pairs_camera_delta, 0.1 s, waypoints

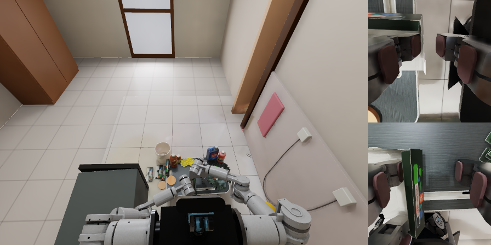R 122 568 1537, 2 65 76, 100 -2 -1, 101. L 72 670 1440, 18 63 75, 4 76 -65, 37. Camera 1549, 2 -65 -76

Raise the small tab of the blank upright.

R: position x=+1 y=+0 z=-1 rotation rx=-0.2 ry=+0.0 rz=+0.4 grip=-1 | L: position x=-5 y=-17 z=-12 rotation rx=-0.1 ry=-0.3 rz=+0.4 grip=-1
